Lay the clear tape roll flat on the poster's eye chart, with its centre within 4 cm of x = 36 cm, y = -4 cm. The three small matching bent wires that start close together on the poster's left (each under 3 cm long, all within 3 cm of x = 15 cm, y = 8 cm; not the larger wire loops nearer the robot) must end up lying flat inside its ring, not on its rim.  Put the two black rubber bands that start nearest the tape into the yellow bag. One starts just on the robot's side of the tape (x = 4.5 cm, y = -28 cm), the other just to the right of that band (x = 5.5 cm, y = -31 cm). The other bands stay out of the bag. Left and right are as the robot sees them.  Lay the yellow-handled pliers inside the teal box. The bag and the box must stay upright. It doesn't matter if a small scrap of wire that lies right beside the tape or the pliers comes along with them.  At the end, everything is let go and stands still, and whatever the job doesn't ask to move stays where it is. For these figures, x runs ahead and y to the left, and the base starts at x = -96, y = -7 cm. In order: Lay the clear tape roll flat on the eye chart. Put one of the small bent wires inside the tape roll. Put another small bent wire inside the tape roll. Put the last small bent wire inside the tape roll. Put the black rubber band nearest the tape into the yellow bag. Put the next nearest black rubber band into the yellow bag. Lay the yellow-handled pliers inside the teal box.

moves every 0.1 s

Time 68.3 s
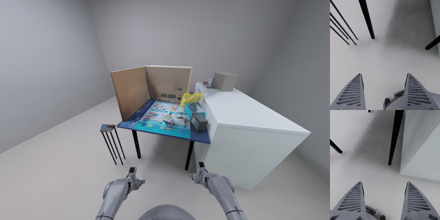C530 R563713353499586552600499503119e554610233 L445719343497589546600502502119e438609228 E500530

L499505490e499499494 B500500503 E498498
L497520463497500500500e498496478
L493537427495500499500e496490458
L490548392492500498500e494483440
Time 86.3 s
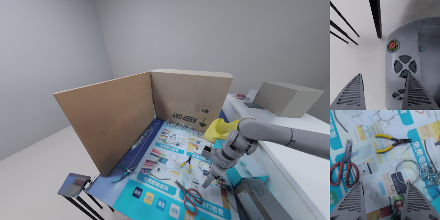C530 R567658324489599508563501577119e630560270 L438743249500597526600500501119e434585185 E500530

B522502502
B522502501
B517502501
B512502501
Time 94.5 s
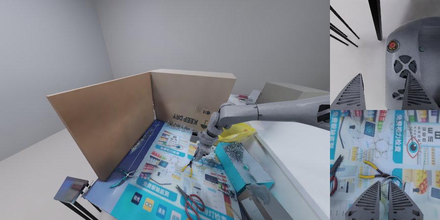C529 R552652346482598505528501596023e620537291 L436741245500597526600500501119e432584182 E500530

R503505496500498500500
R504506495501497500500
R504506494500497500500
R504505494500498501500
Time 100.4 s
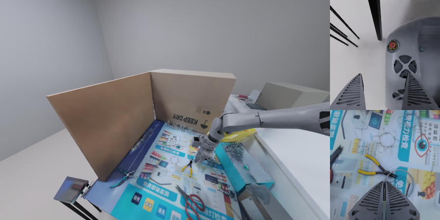C529 R553657347479598503519501598003e620539289 L436741245500597526600500501119e432584182 E500530

R476472534
R476473533500501498498
R476473533
R476473532500501498498
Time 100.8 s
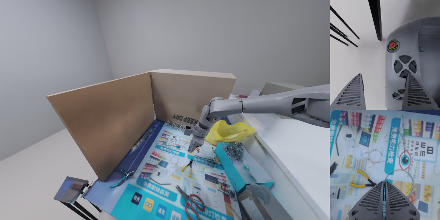C529 R543647360481598504521500598002e611535301 L436741245500597526600500501119e432584182 E500530

R480478526
R484482520
R491490510
R497495504
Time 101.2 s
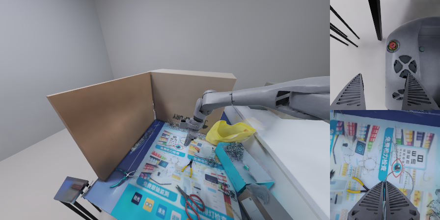C529 R538641367482598504521500598002e604533307 L436741245500597526600500501119e432584182 E500530

R500498500
R500498500
R500498500
R500498500
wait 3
R499500502499501500498e496500503
R498505506e492502506
R496511512499501499498e486505509
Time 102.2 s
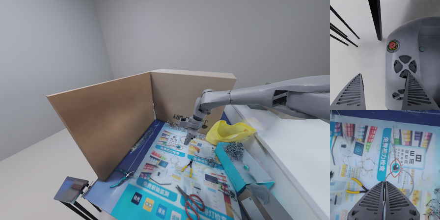C529 R538642369483598504523500597002e602533308 L436741245500597526600500501119e432584182 E500530

R494518514498501499498e480509512
R491522518498501499498e474513514
R489525521498501498498e469515514
R487526523e465517514
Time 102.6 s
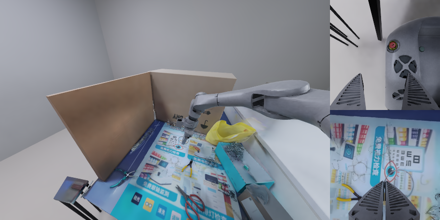C529 R535649377485599501526503596002e591538314 L436741245500597526600500501119e432584182 E500530

R484526523e463519512
R482525522500500499498e461520509
R480523520e459521507
R479520518501499499498e460520504
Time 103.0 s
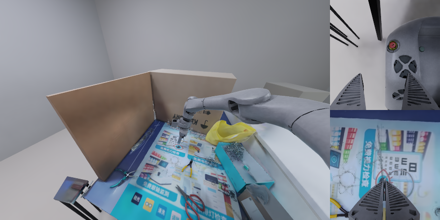C529 R528657386485599501528503596002e577545317 L436741245500597526600500501119e432584182 E500530

R479517515e463519501
R480514512502498499498e466517499
R482511509e472515498
R486508505e479511497
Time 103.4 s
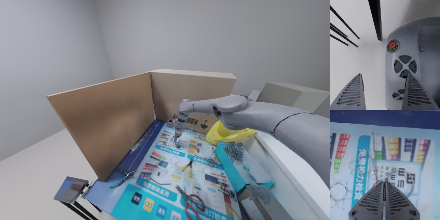C529 R521662391486599503527501596002e565551317 L436741245500597526600500501119e432584182 E500530

R492506503e487507498
R494503500e496503499
R497502499
R499502499
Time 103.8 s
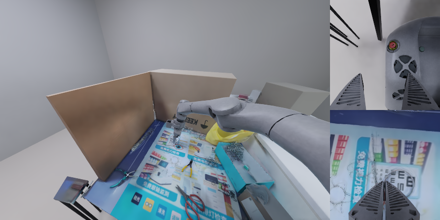C529 R519662392487599503527501596002e561552317 L436741245500597526600500501119e432584182 E500530

R500502499
R500502499
R500502499
R500502499
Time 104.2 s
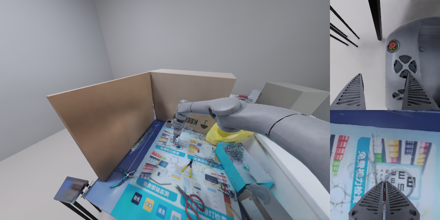C529 R519662392486599503526501597002e561552317 L436741245500597526600500501119e432584182 E500530

hold
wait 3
R501504501
R500508501
R500506500500500500517
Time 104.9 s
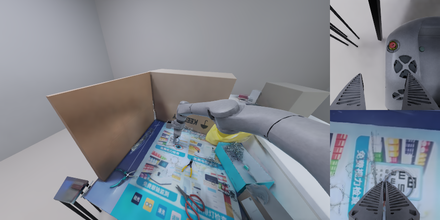C529 R519664392486599503526501597004e560554316 L436741245500597526600500501119e432584182 E500530

R500502499500499500517e503500500
R500500500501500500513
R498497501
R498489498
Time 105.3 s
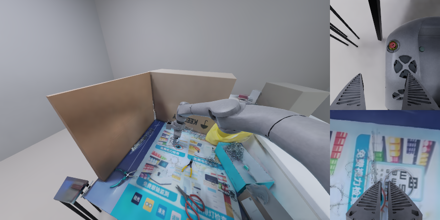C529 R519665391486599504525500597017e562552317 L436741245500597526600500501119e432584182 E500530

R496480496
R491475490
R487473485
R489475484
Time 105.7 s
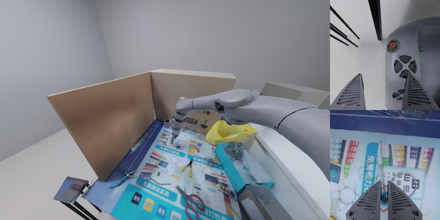C529 R515657386486599503525500597017e567545319 L436741245500597526600500501119e432584182 E500530

R492479488
R496488494
R499494498
R501498500
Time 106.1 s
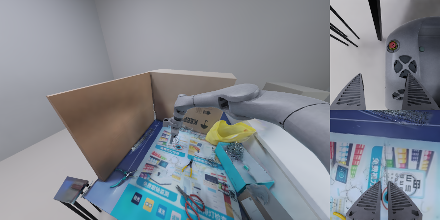C529 R513653384486599504525500597017e569541319 L436741245500597526600500501119e432584182 E500530

R500498500
R500498500
hold
hold
hold
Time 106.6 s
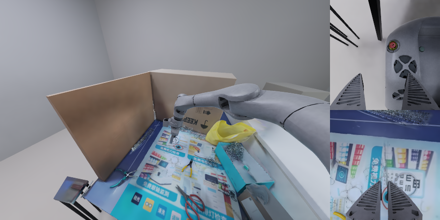C529 R513652384486599504526500597017e568541319 L436741245500597526600500501119e432584182 E500530

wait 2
R492503492499495499500e494501500
R473512474499483495500e482505500
R453521453500470492500e469509499
R441525436499463491500e463511497
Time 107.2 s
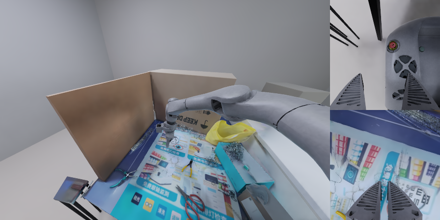C529 R502657372494600501499499600017e562542319 L436741245500597526600500501119e432584182 E500530

R445522437499465492500e464511496
R462515454499475495500e475508496
R483508477499488498500e489505498
R497504494499497499500
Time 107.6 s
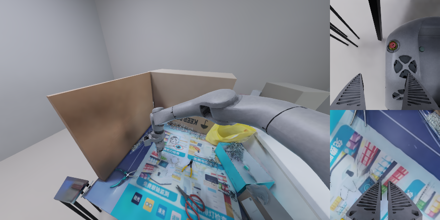C529 R489661358500600499471501596017e553545318 L436741245500597526600500501119e432584182 E500530

R500502499
hold
R500502499
R501502499
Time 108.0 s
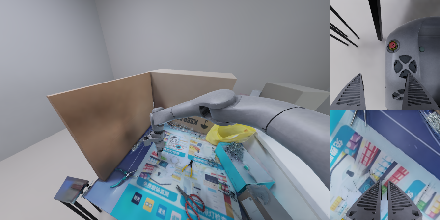C529 R489661358500600499471501596017e552545318 L436741245500597526600500501119e432584182 E500530

hold
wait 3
R497504499e499503499
R491511496500498500500e493508497
R489512495e491509496
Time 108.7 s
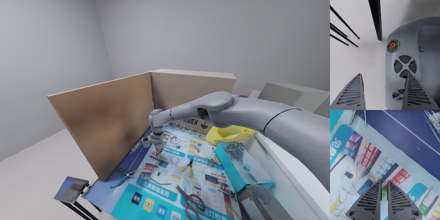C529 R487664357500600499469501595017e551547317 L436741245500597526600500501119e432584182 E500530

R493507496e496505498
R497502499
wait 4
R500501501
R500502501
